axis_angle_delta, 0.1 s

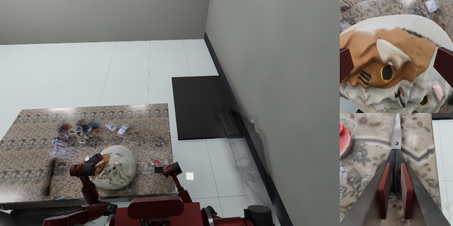R 489 -44 21, 50 -3 -86, -5 -100 1, 11. L 465 423 222, 54 1 -84, 51 -80 32, 92. Camera -79 -33 1310, 66 -4 -75, -7 -100 0

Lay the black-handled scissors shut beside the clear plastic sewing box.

right position: 0.1 0.0 3.1; rotation: 0.16 -0.96 0.24 0.5; gripper: 1.4
left position: 0.0 0.0 0.0; rotation: -0.62 0.68 -0.39 0.1
